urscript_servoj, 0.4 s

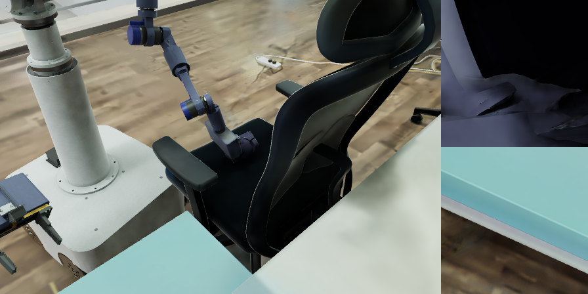R joints -85 69 106 -133 19 28 -10, 428 -425 813, 92 -1 -40, 11 -95 28, 82. L joints 35 107 -69 -57 31 76 -103, 354 294 498, 11 29 -95, 94 -35 0, 45. Camera 906 -510 1353, -46 62 -64, 80 60 0
servoj([-1.4778, 1.2005, 1.8573, -2.3189, 0.3374, 0.4946, -0.1717]) # right
rq_move(0) # right
servoj([0.6022, 1.8723, -1.1976, -0.9865, 0.5421, 1.3234, -1.8001]) # left
rq_move(115) # left

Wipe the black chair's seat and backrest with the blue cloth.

servoj([-1.4801, 1.2044, 1.8533, -2.3165, 0.3335, 0.4898, -0.1730]) # right
rq_move(146) # left
